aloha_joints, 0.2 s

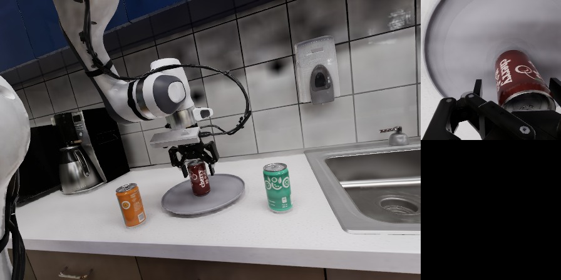R joints 8 6 -9 -144 2 159 -6, 514 -9 66, 17 0 -99, -2 100 -1, 86. Camera -41 -276 275, 92 35 -17, 31 -93 -19
[0.137, 0.098, -0.150, -2.505, 0.039, 2.775, -0.110, 0.98]

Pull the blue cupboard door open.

[0.139, -0.055, -0.155, -2.519, 0.005, 2.657, -0.094, 1.00]
